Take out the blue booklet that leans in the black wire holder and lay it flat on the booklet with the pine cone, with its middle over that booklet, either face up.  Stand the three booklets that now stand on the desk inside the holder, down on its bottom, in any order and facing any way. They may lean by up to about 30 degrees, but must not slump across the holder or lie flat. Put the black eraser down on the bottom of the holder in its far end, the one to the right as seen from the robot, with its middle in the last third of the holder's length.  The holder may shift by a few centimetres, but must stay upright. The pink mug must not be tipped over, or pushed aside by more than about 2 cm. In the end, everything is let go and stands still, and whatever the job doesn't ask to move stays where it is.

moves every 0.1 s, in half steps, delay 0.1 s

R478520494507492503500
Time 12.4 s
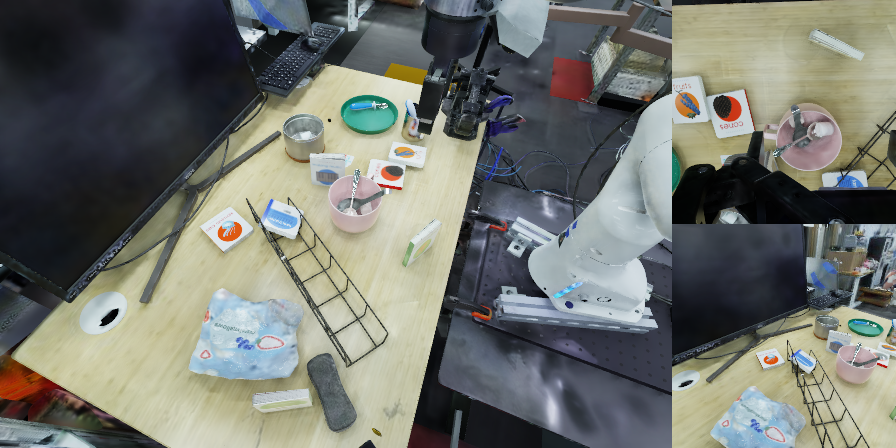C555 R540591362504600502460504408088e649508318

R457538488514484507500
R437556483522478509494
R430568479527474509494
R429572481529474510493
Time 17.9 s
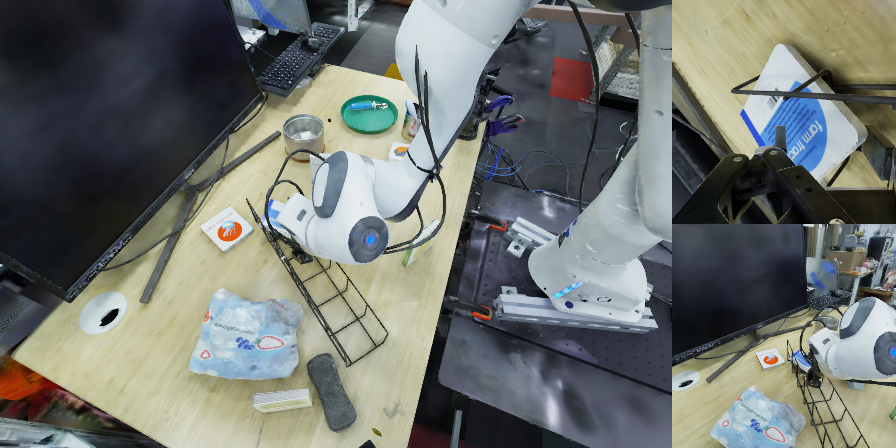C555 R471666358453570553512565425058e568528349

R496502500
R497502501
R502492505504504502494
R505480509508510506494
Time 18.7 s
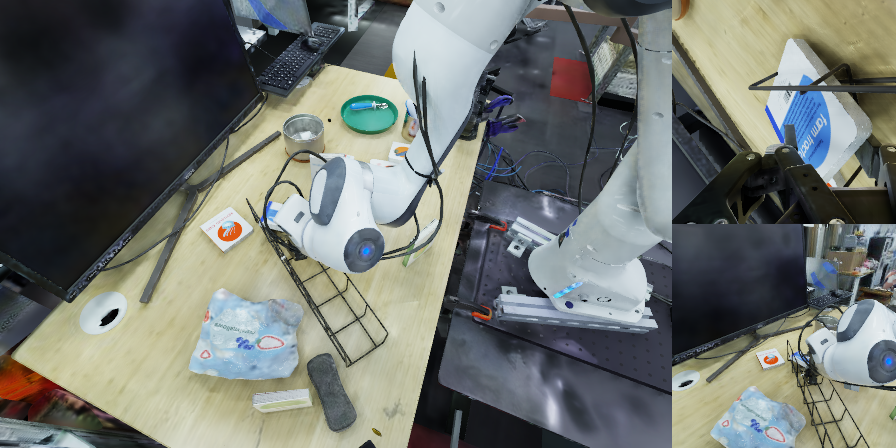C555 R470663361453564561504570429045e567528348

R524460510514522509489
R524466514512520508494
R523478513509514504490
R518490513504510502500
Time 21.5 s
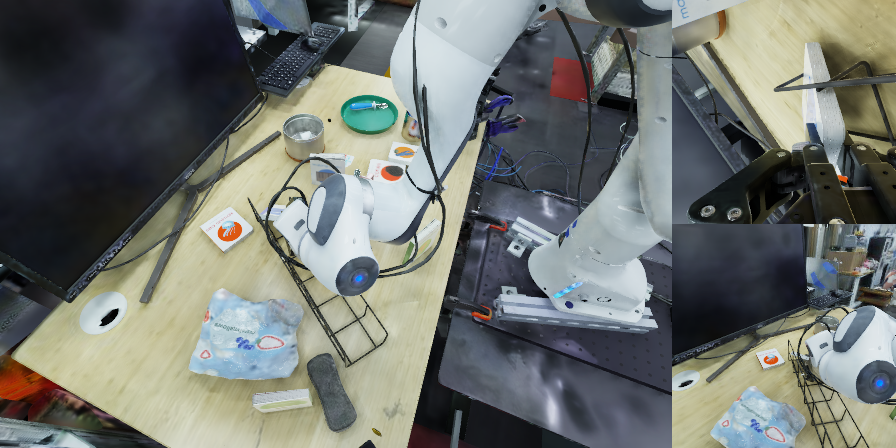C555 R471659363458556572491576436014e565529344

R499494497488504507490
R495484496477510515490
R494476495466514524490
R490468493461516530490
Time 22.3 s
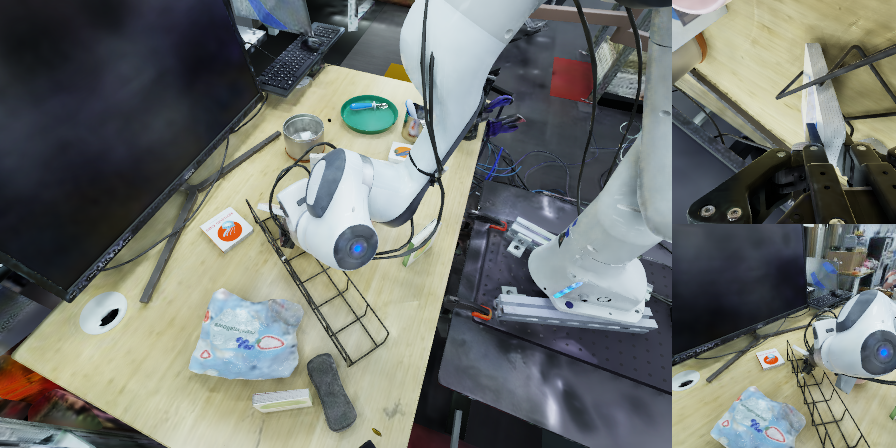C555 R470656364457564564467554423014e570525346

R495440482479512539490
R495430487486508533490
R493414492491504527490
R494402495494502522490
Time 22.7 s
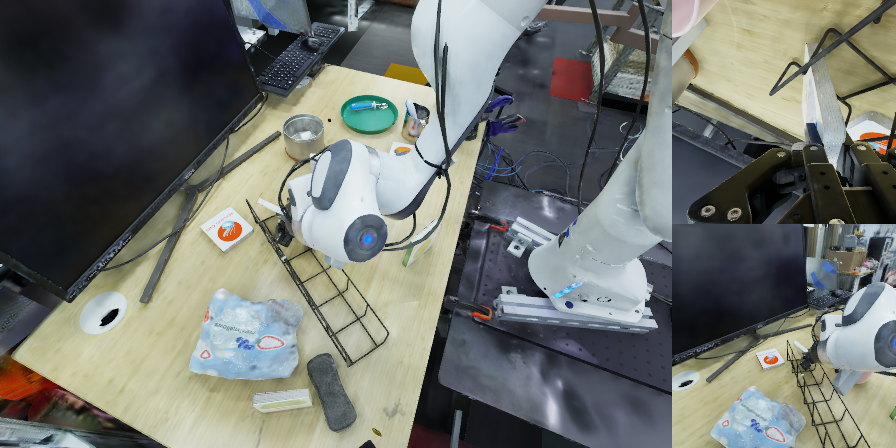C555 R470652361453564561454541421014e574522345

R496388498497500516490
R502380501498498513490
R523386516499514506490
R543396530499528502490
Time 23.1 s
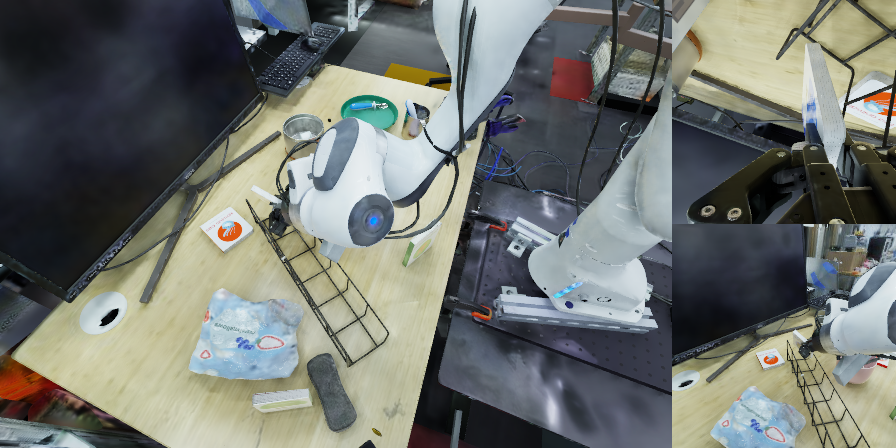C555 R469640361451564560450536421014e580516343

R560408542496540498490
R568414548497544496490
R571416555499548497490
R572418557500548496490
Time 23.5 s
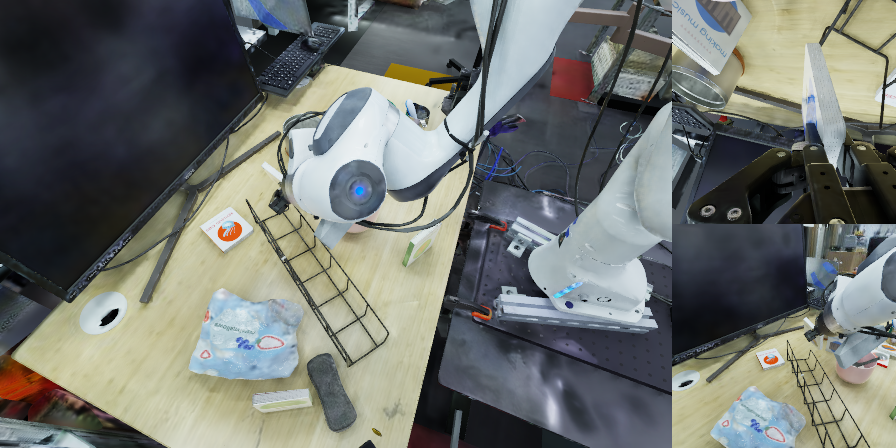C555 R477631367468568565433533433014e587512339

R572420557500550496490
R571422555498550495490
R569426556498550495490
R564430556498548495490
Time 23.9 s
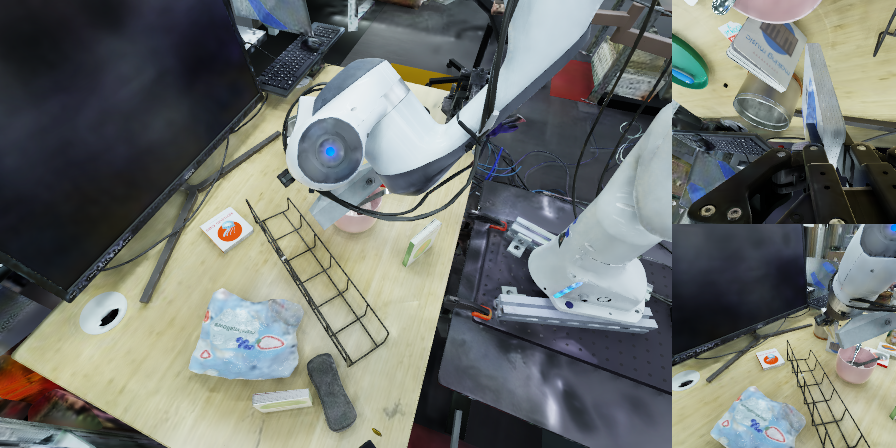C555 R487624374487572568420533450014e592509336

R560440556498548495490
R557448557496548494490
R552458554496550494490
R548466552494550495490
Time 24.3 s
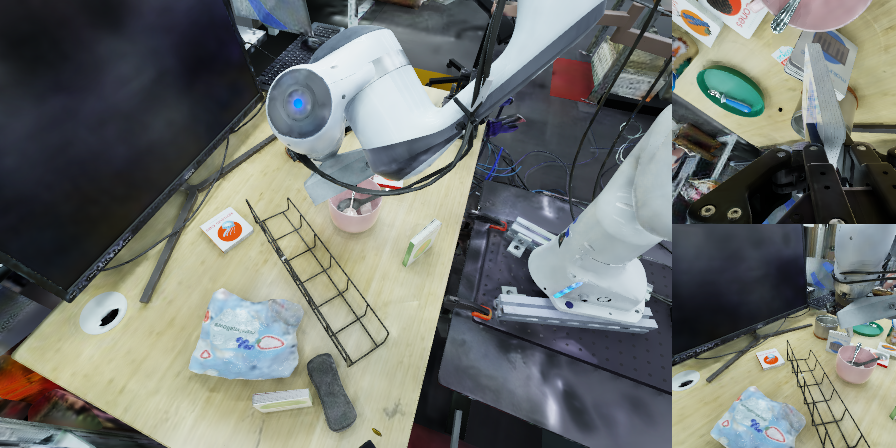C555 R497619381507575566411534471014e595508335

R545474549494552495490
R542484547494552495490
R539494548495554493490
R536500549495554493490
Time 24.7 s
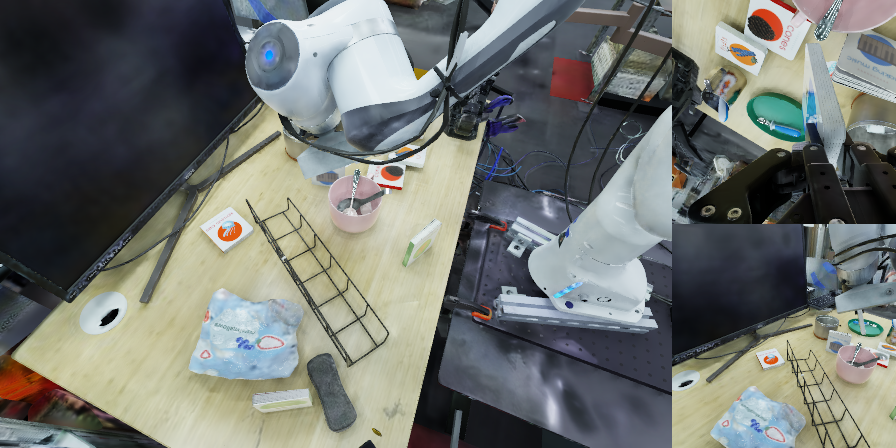C555 R506617387526577558407537493014e594509337

R536504549494556495490
R536506549494556495490
R538506550495558496490
R540504551496558494490
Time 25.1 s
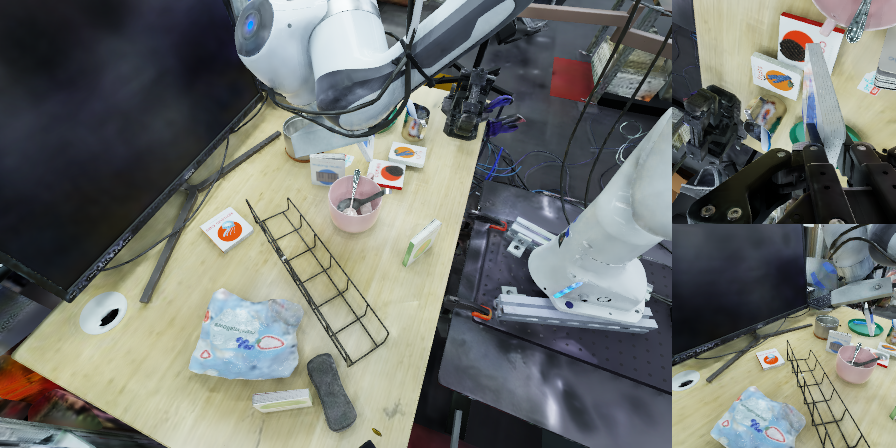C555 R514619392543579544410540515014e590511343

R539504548495556493490
R539504548495556493490
R539504548495556493490
R539504548495558491490
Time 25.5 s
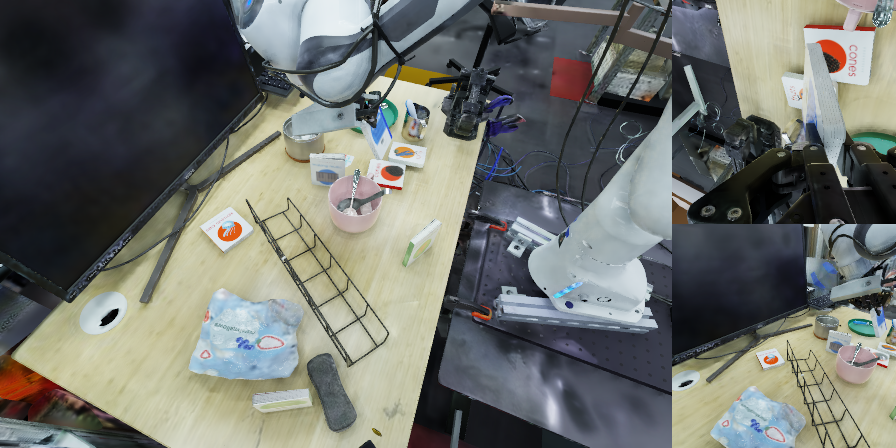C555 R521622398555579526418545537014e586514349

R534508543495558491490
R530514539495558491490
R524530534497546492490
R518542531499536493490
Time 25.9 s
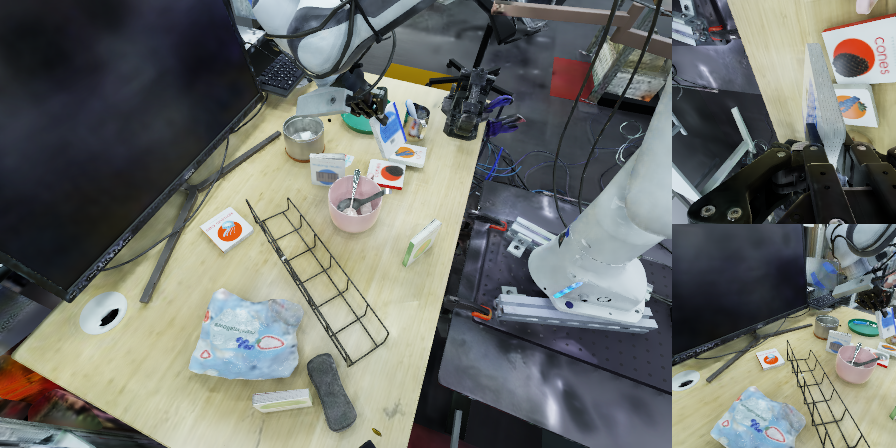C555 R528625403562578505433549555014e583518356

R509560522501522494490
R500572513503512495490
R493552510505506498490
R489552508507504499490
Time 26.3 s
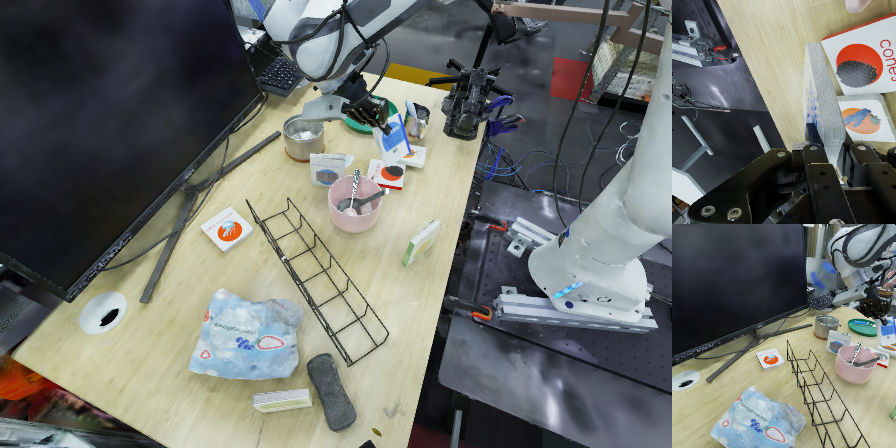C555 R531634405564577496440553560014e580523361

R488546510507504499490
R488544510507502499490
R489530513507502499490
R491526514509500500490
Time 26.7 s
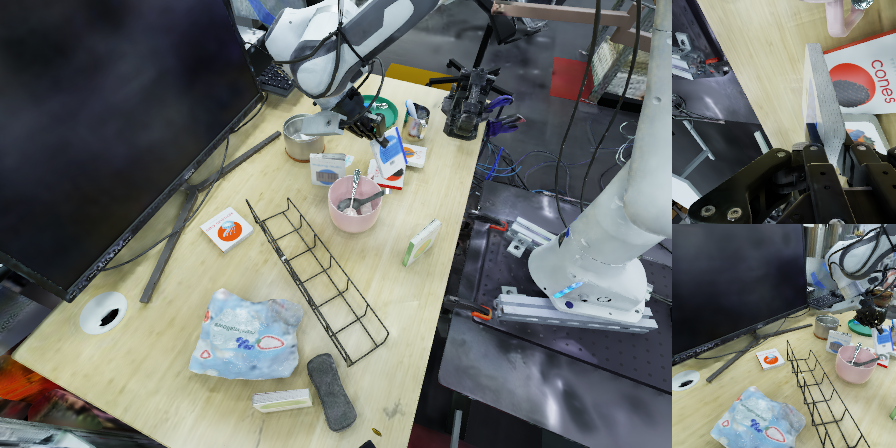C555 R530644404564576495441553561014e577526363

R490522515509500500490
R489520517509500500490
R492518516509500500490
R494516517509500500490
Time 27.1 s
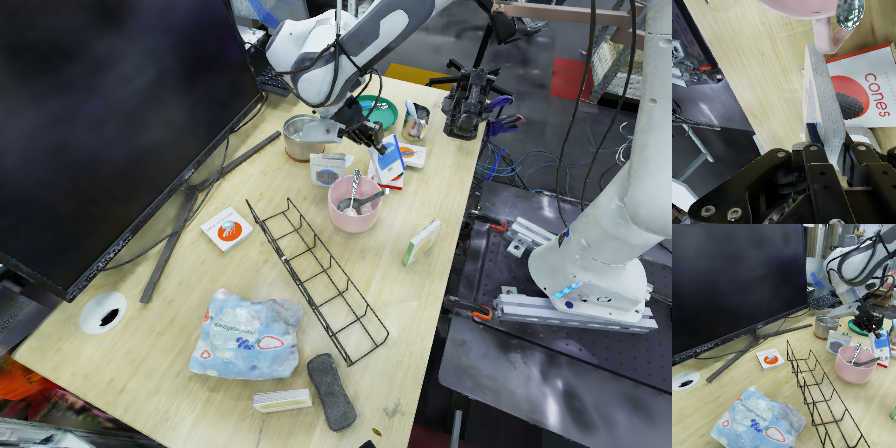C555 R529647403564577495441553561014e576528364

R493514519509500500490
R493512519510500498490
R494512517510500498490
R493508519510500498490
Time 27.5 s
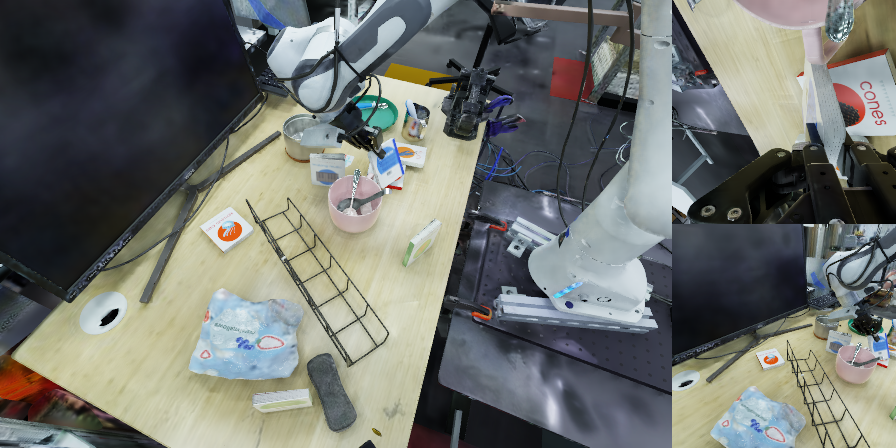C555 R529650403564577494441553561014e575529365

R493502519510498498490
R494498522509498500490
R494494522509498500490
R494492522509498500490
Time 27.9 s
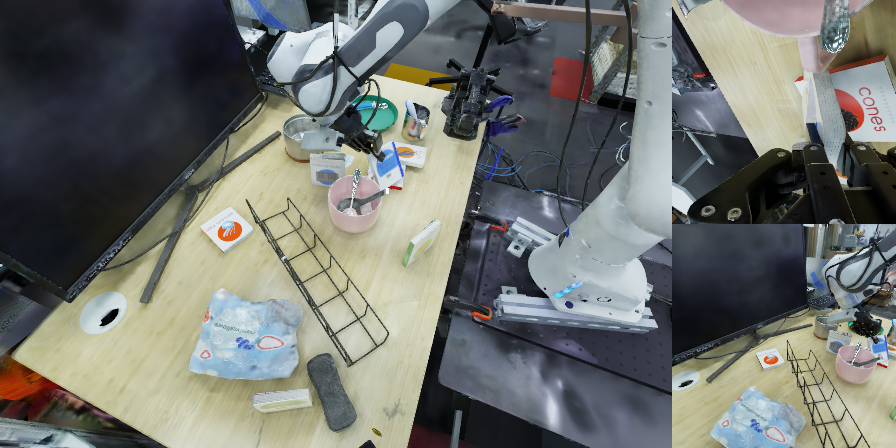C555 R529652403564577494441553561014e574530365

R494492522510498498490
R495492520507498499490
R498496513505500498490
R499498506
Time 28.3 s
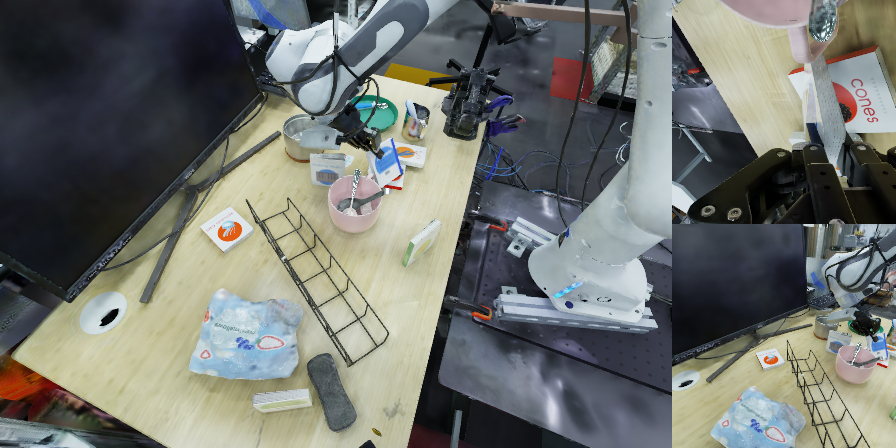C555 R528651405564577497441551562014e574530365

hold
hold
hold
R504498497
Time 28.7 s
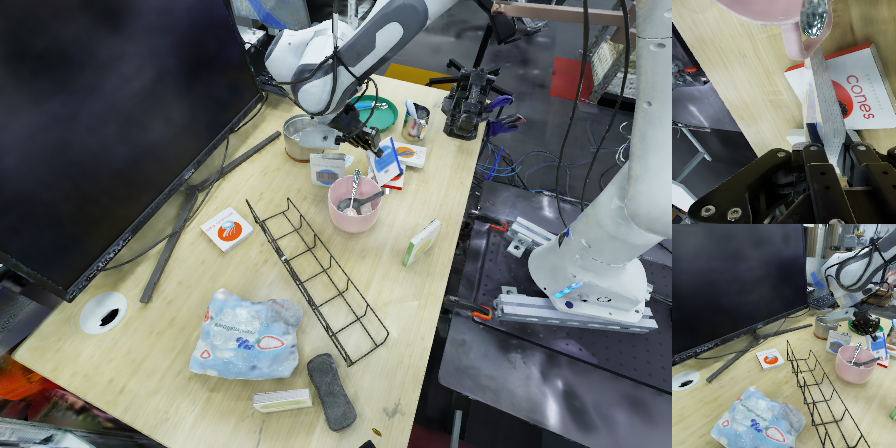C555 R528651406564577498441551563014e574530365

R503496499
R503496499
hold
hold
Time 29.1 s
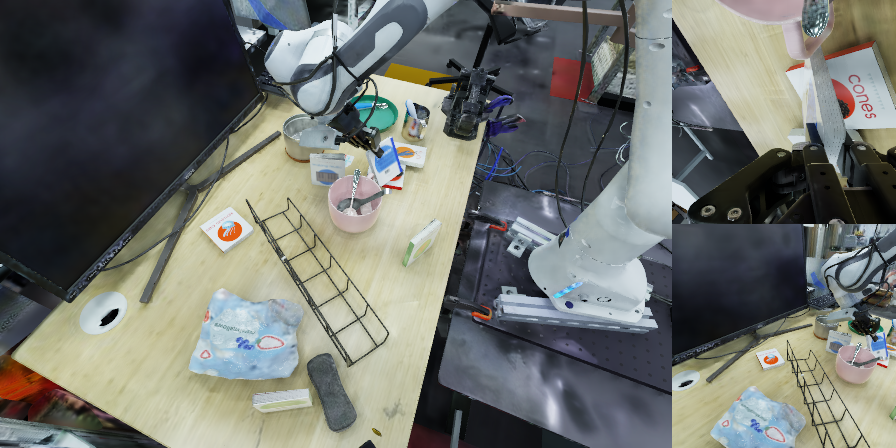C555 R528651406564577497442551563014e573531365

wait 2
R504504497502500496490
R504506495501500494490
R507510495503502490490
R507514495503502488490
R504514497502502492514
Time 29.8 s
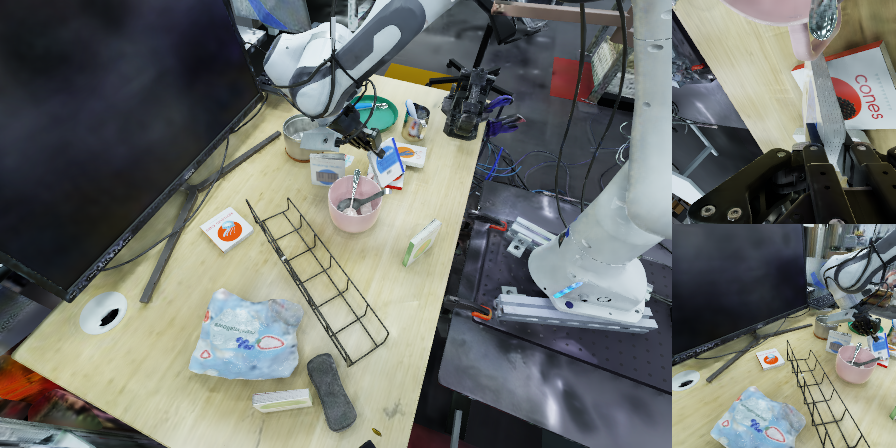C555 R530651405567574497444553564014e572532365

R500512500502502496506
R490514506492510507520
R480516510482518518512
R473524509473526529524
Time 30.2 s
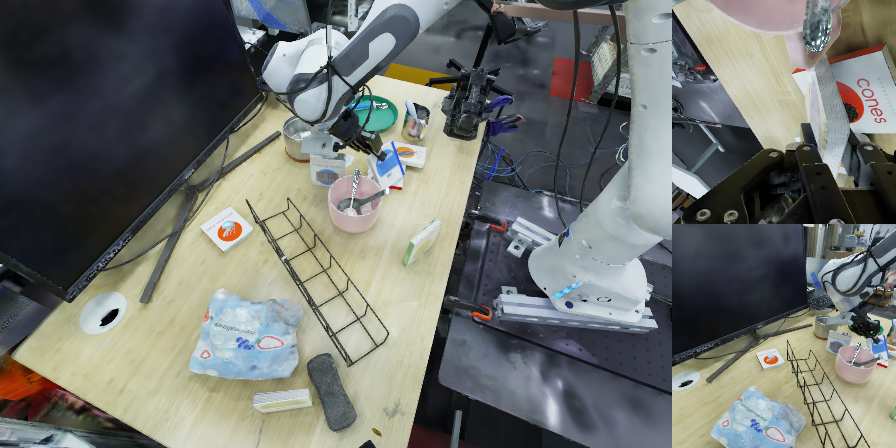C555 R529653404568574495446554565031e572533367

R470532512466528534514
R470540512464530538524
R470544508463530540516
R470542503479520543517
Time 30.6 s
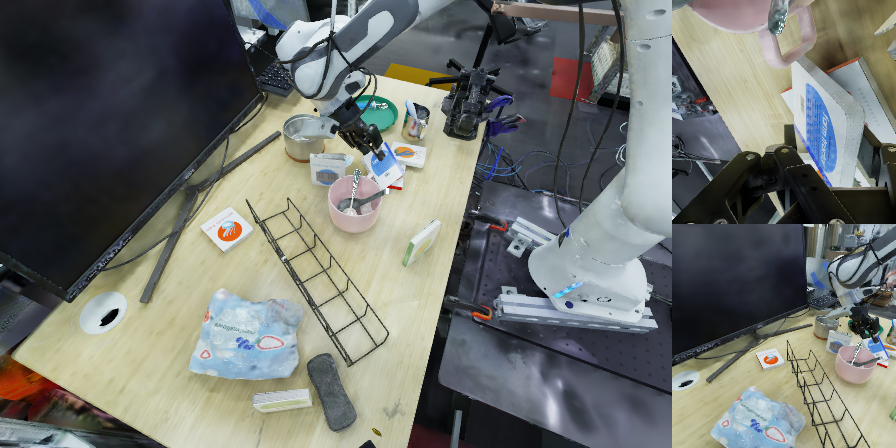C555 R527656407556580477448555565049e574534371

R470536503495512542511
R474526499512506544506
R481514489524502543500
R492498485520500532500
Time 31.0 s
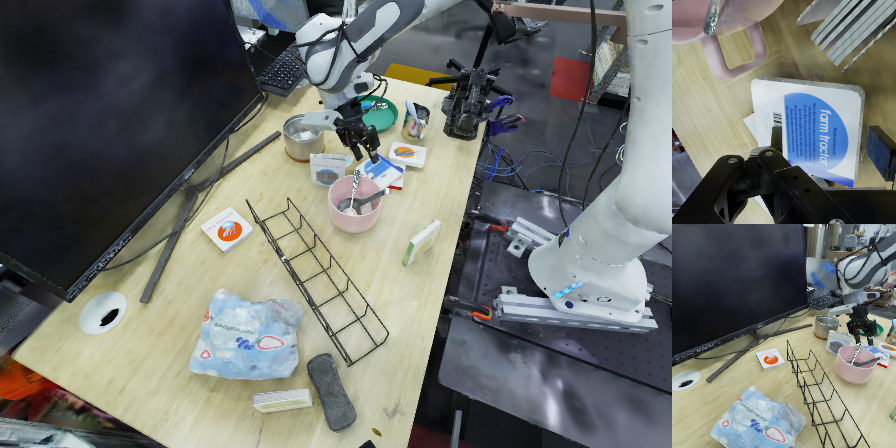C555 R522663410538588473443546568064e578534375

R504486482512500521500
R503458490507502512500
R496440500505502509500
R500424487506502510500
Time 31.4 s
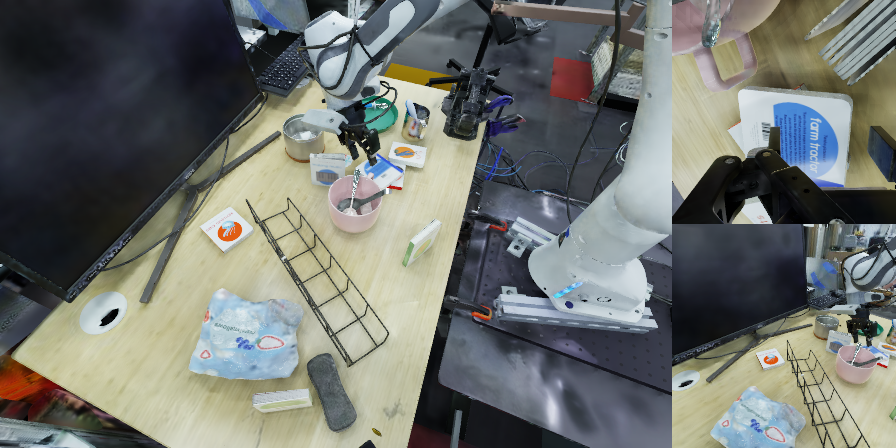C555 R520662410531593479438536570066e581528371

R511414468509502509500
R523412444512500508500
R535414428514500507500
R542420418519500507500
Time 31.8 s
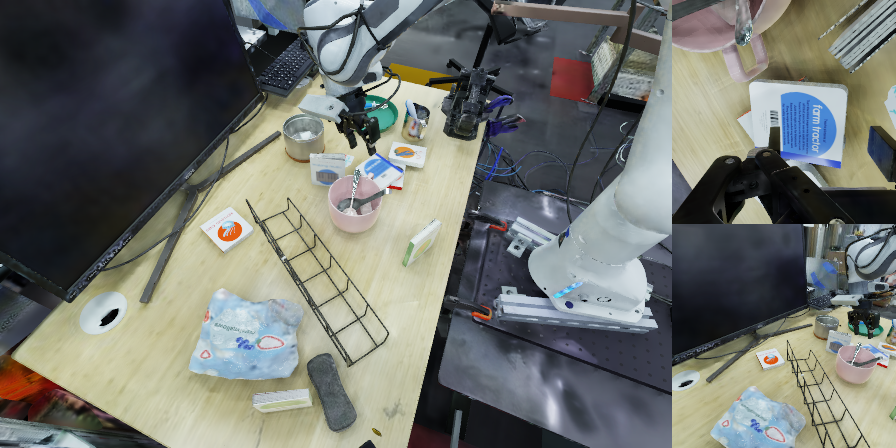C555 R519652409528594484437531571066e585522365

R544428415522500509500
R548438414524500510500
R551446414526500510500
R554452415528500511500
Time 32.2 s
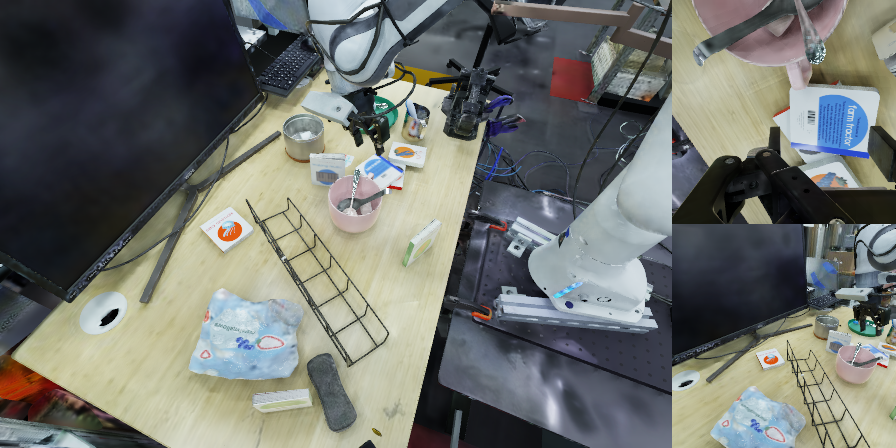C555 R523641396527596493435523572066e593512352

R556456416528498511500
R558458417531498510500
R557460419531498510500
R555466418531498510500
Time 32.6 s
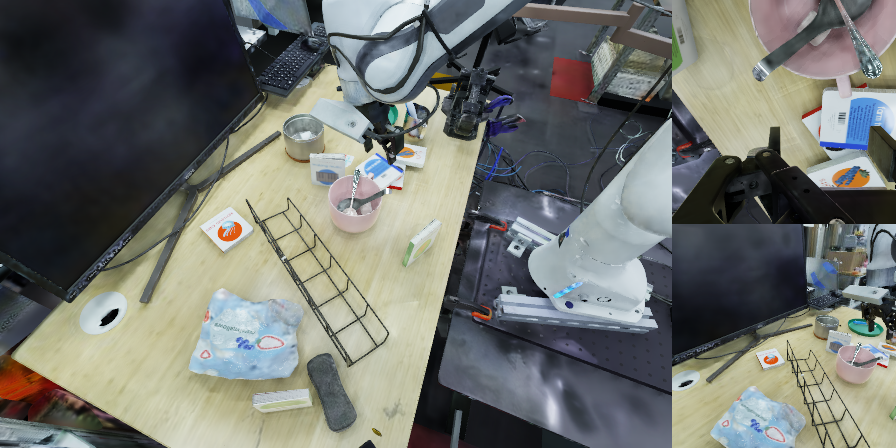C555 R527635386525597503434515574066e602506340

R555474418530496512500
R556488421523498511500
R556500421518498509500
R555516424512500508500
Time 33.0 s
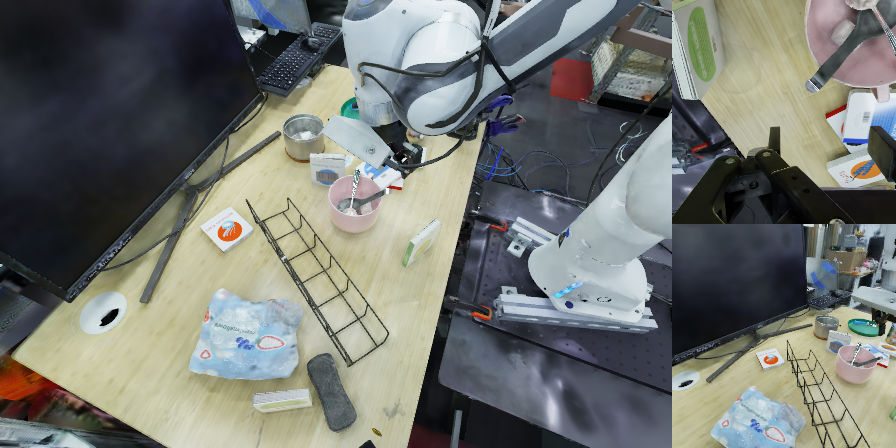C555 R534632371522596515432505573066e612504327

R550526424507502508500
R547534423503502508500
R545538422503502508500
R540536426503502508500
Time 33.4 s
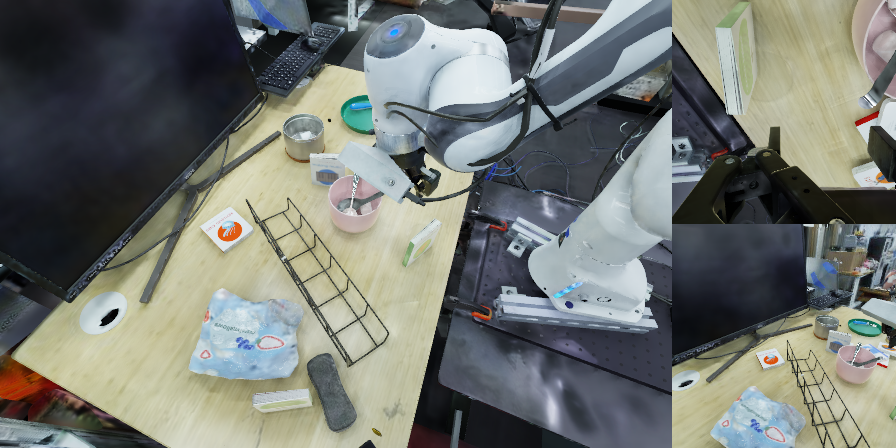C555 R540636360522596517431503573066e618503321

R536532435503502508500
R530526448503504508500
R520516468503504508500
R517512475501504507500
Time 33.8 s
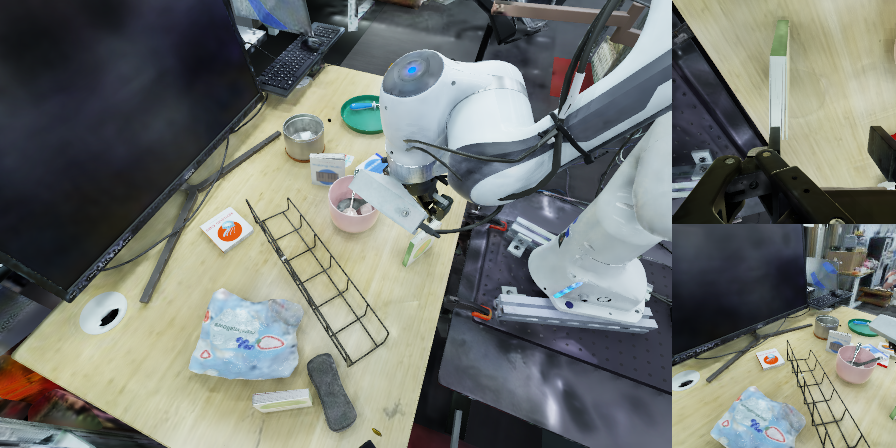C555 R543640351522596517431503573066e620503319

R516512477501504507500
R514512476500502509500
R513512477503502508500
R514512480503502508500
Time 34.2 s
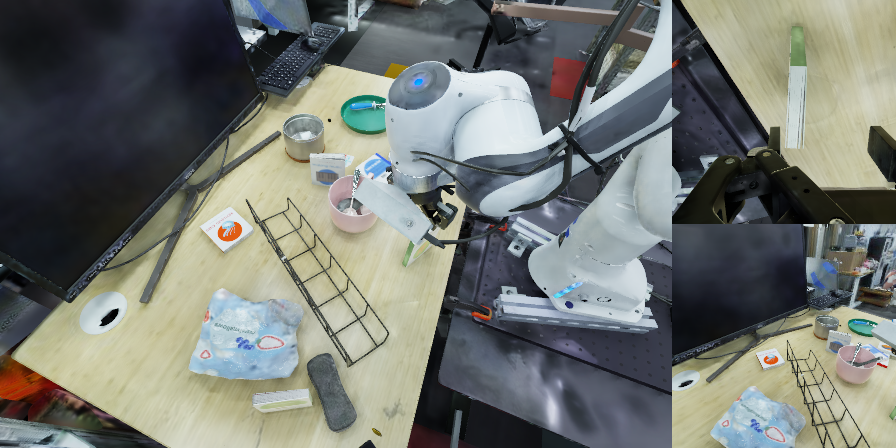C555 R545642348522596517431503573066e621503318

R513510482503504508500
R513510482501504507500
R511508483501502507500
R508506488501502507500
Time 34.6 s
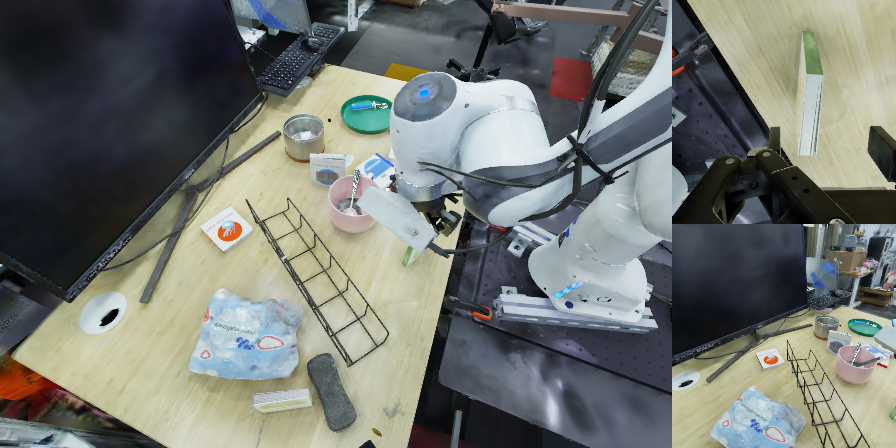C555 R546643345522596517432503573066e622504317

R505504494501502507500
R506504496502504510500
R505504498502504510500
R505502498501502507500
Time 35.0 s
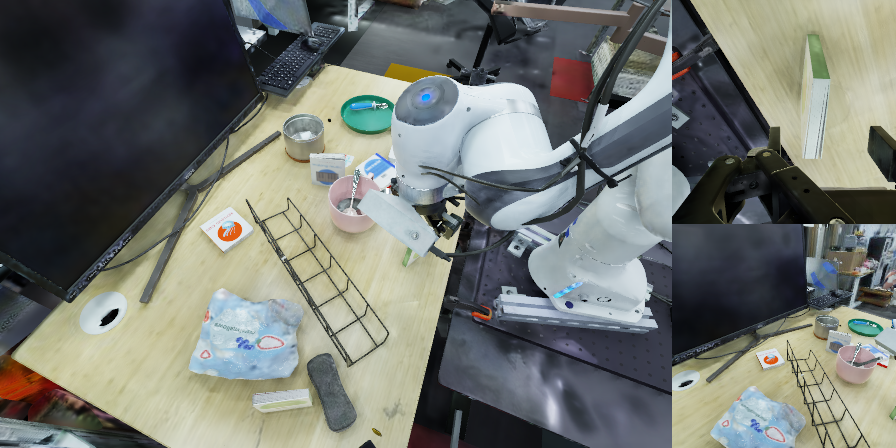C555 R546643344522596517432503573066e622504317

R505502498501502507500
R504500500502502505500
R504500502
R503500504
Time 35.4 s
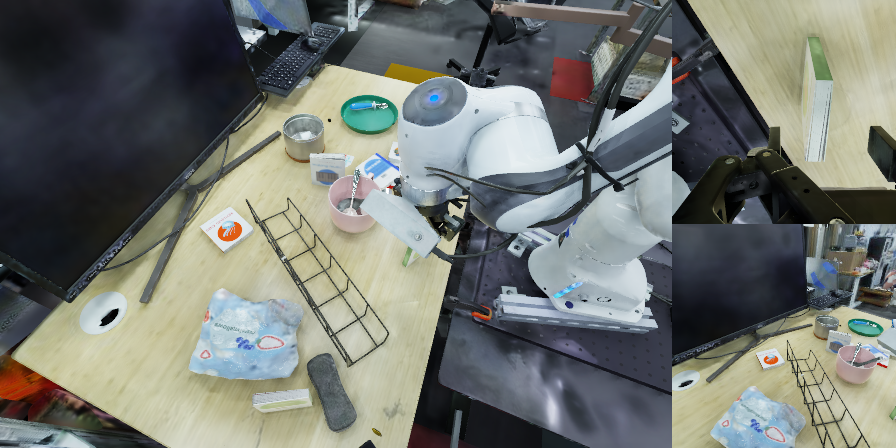C555 R547644344520596517432501573066e623504316

hold
hold
hold
hold
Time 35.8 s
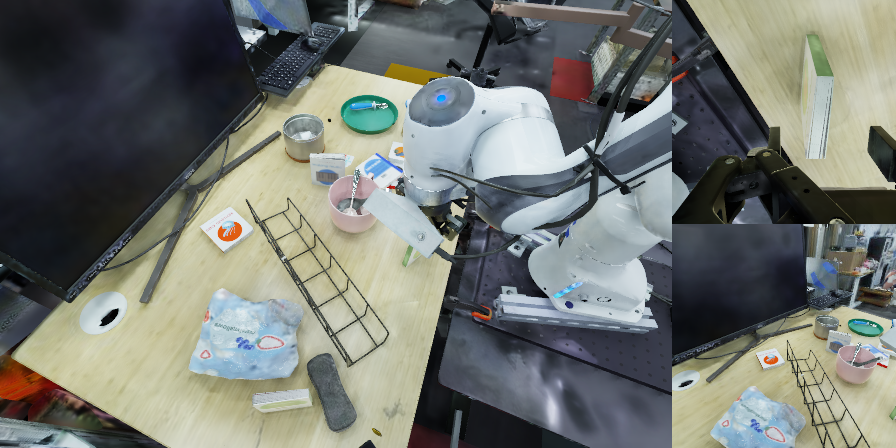C555 R547643344519597518432500573066e625504315

hold
hold
hold
R496502498
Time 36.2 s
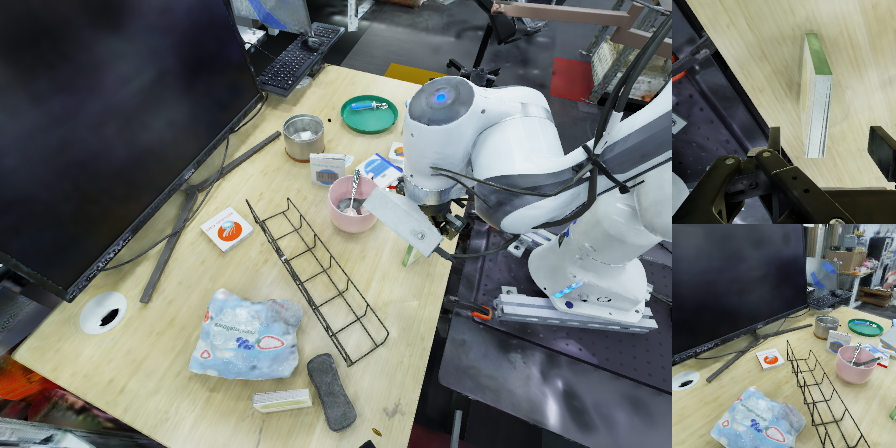C555 R548643344519597518432500574066e624504315

R500520500493502505500
R502540501490504511500
R507558503485504513500
R514570507482504514500
R515554505487502509500
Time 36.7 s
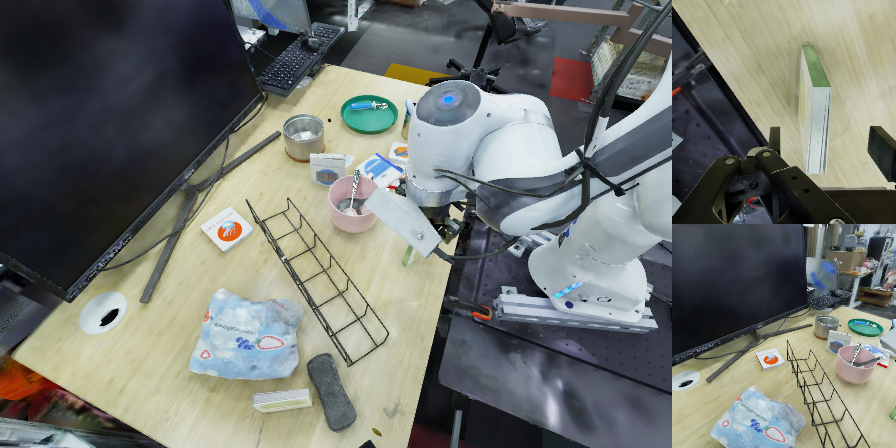C555 R547649344513598513435498576066e622504317

R512536503491500505500
R506518501495498502493
R502506501496498500493
R502504501497498501492
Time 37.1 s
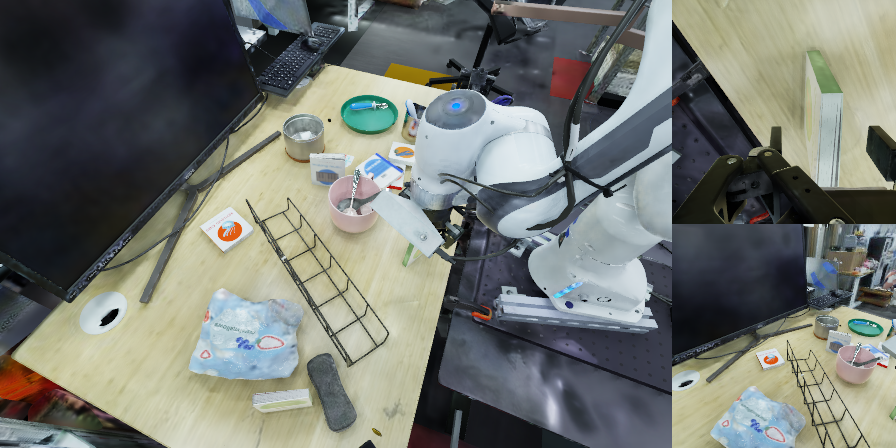C555 R548653345511599510436499577058e619503319

R504504502
R504504502497496501460
R503504499498498499460
R501502498498498499460
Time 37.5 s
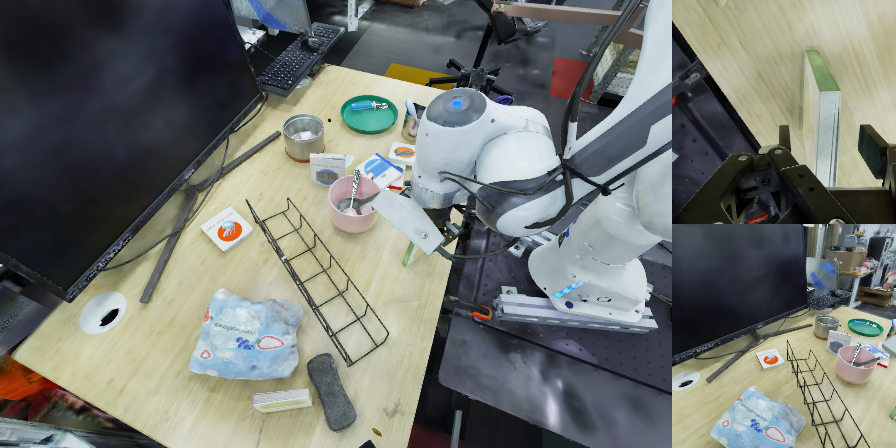C555 R548654345510599509435500576043e619503319

R500502496498498499460
R500500496500500500467
R499500497500500500477
R499498497500500500484
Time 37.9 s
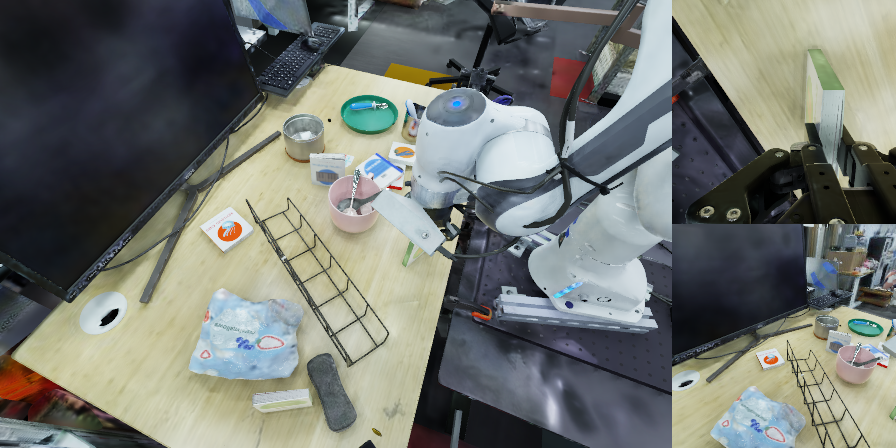C555 R549654345511599509435500576016e618503320

R498498499500500500484
R500498500500500500484
hold
hold
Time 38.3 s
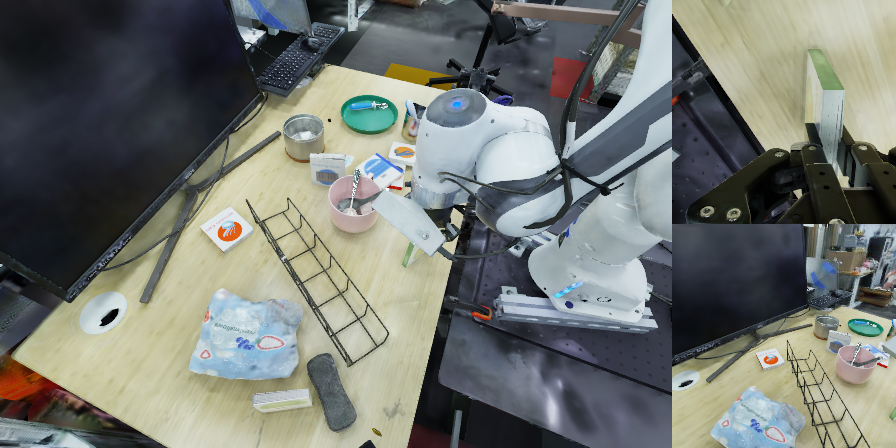C555 R549654345511599509435500576016e619503320

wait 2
R495472496501496498490
R489446490501492498490
R480424477500478496490
R470410470502466496490
R464408460503458495490
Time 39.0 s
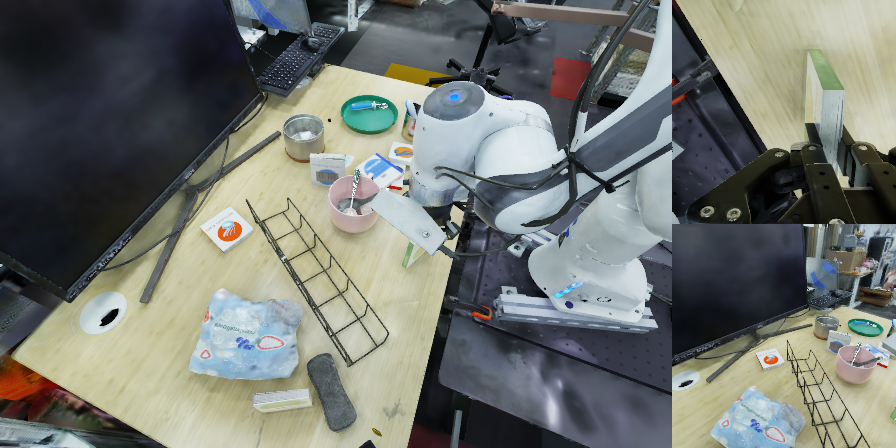C555 R546648342511599508429502570016e623504318

R462414455501454494490
R460428449502454492490
R460442449500454491490
R459458451501452489490
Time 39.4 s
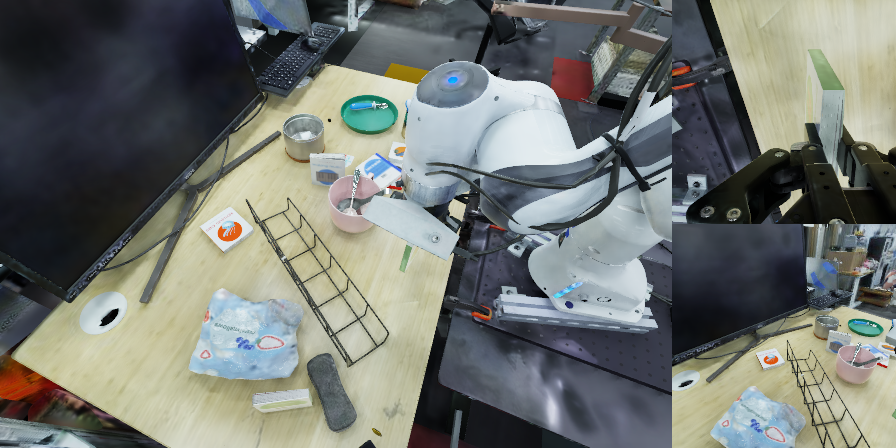C555 R540638335511599511416503554016e629504316

R462470455502450487490
R459482456503448486490
R456490454503446486490
R450496451503444486490
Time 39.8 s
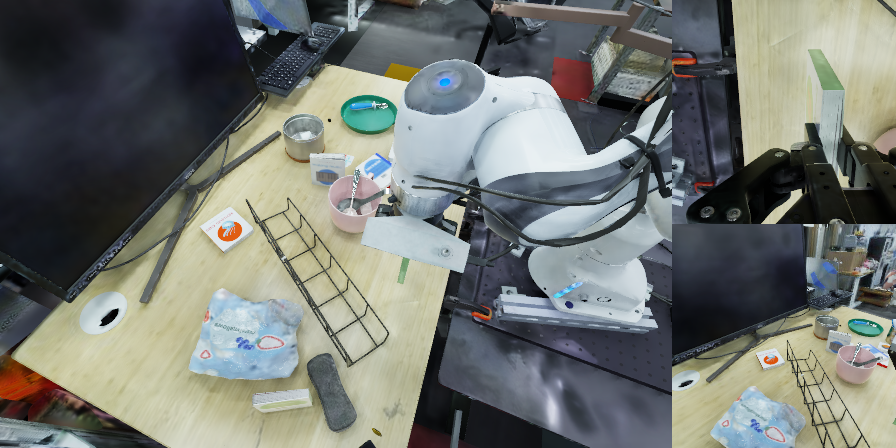C555 R535634327510599513405506532016e628504316

R448500448503444486490
R447502445503444486490
R445502444503446486490
R445502444503446486490
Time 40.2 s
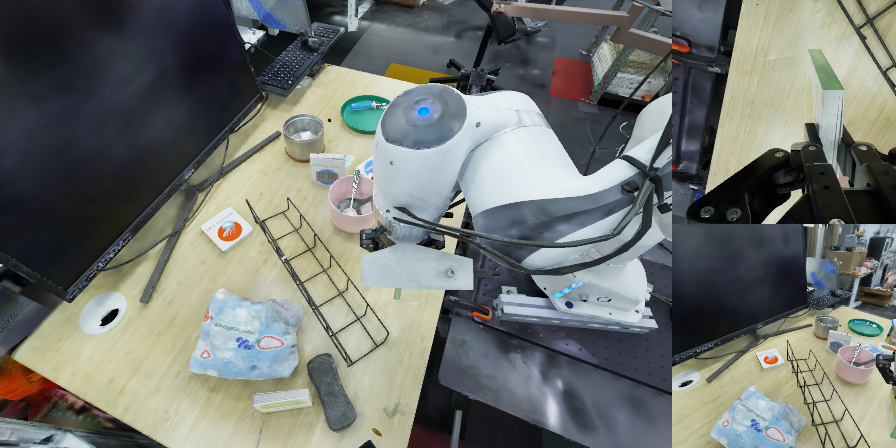C555 R527633318510598516401510502016e620504319

R444502446503446486490
R442502445504444487490
R442502445504444487490
R443506448504444487490
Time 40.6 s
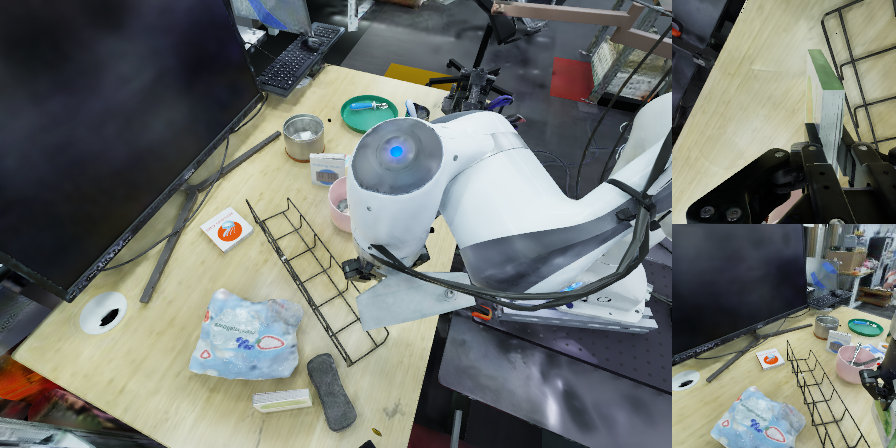C555 R520634309510598519404514475016e611504321

R445510449503446486490
R447522454503454488490
R449532455503460490490
R454548462503474493490
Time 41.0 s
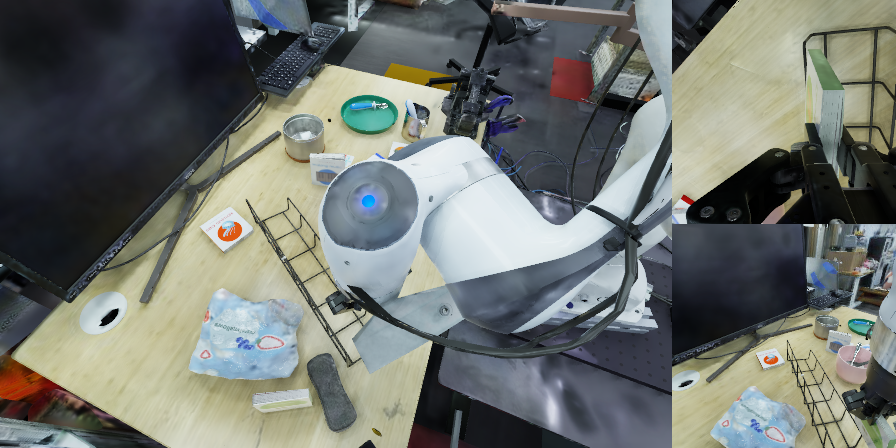C555 R514636302509597521413518454016e602506322

R461554470503486495490
R465554476502494496490
R470540483
R473534487
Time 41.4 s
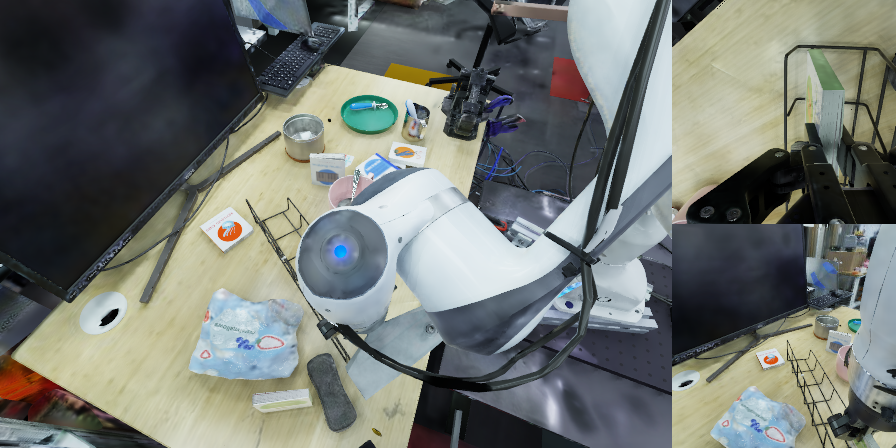C555 R511643297511597522418521446016e592509324

R474526490
R475524492505502504490
R476522495505502504490
R478520496505502504490
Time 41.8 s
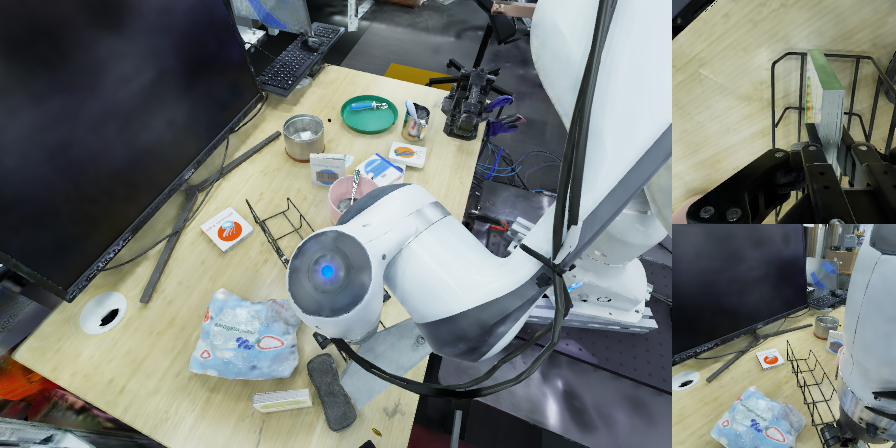C555 R509647296512597521419522446016e587511325

R478520496
R478520496
R479518497
R480512499
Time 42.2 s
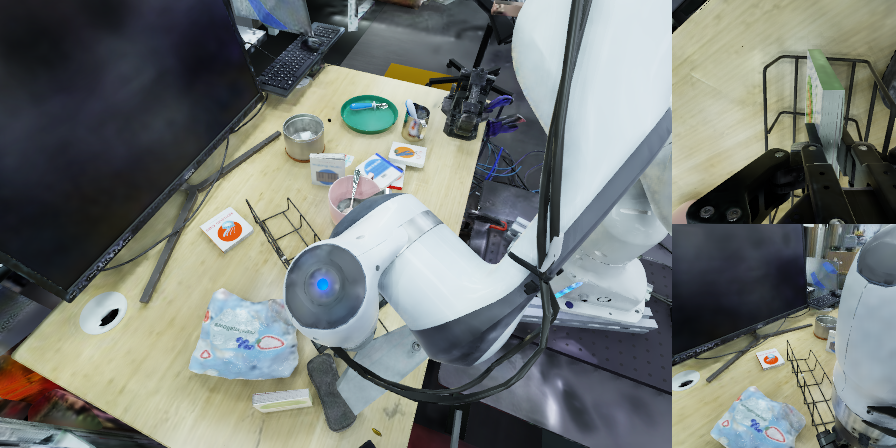C555 R509650295512597522419522446016e584513326

R482506500
R481502502504502506490
R483500503504502506490
R483500503505502504490
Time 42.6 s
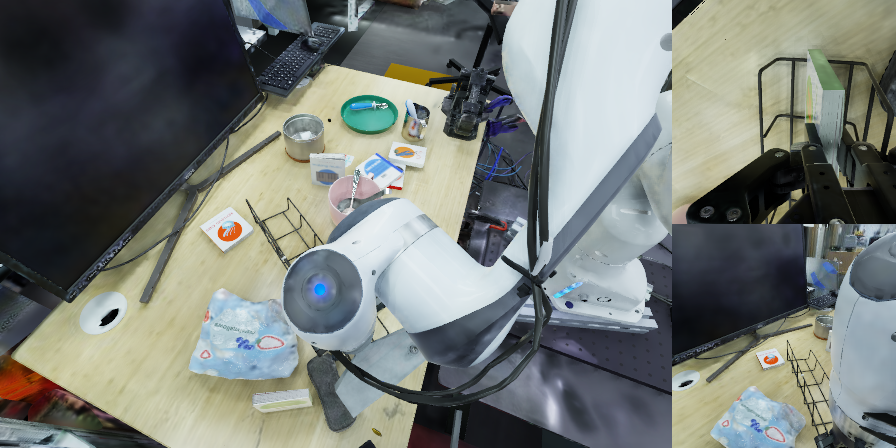C555 R508651294511597522419522446016e582514326

R488500501
R491500500
hold
hold
